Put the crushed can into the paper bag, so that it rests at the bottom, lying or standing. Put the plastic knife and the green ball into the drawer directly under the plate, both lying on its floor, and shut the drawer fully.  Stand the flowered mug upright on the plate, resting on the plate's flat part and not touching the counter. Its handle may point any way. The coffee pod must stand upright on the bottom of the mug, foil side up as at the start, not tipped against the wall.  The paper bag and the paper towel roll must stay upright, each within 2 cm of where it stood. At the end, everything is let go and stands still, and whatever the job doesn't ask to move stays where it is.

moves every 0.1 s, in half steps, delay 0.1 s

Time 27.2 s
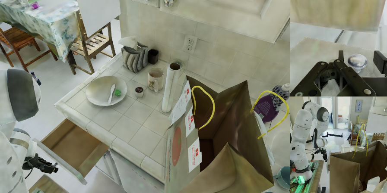C550 R391725330541591508421532552055e421564303

hold
R488476501493504507500
R478450500485506513500
R474422504483506516500
R479406510487504513500
R493404509493500509500
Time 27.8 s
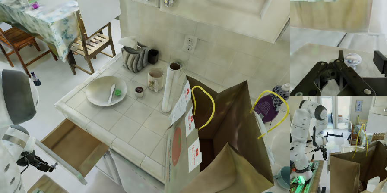C550 R386719329535594498421531553055e421560297

R503408506
R510414505502496500500
R516416505506496497500
R528404522508502497500
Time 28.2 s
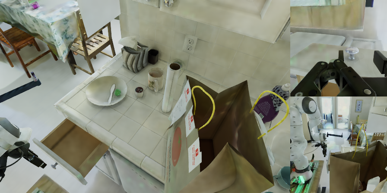C550 R384707328530595491421530553055e415553278

R539390537510506497500
R562388571512520499500
R578392594512530503500
R590404613509540507500
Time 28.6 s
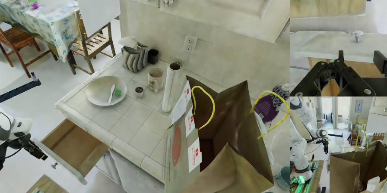C550 R390693335528596494425526561055e405551257

R593418620505546514500
R595430626503550516500
R596440628502550518500
R596450628500548518500
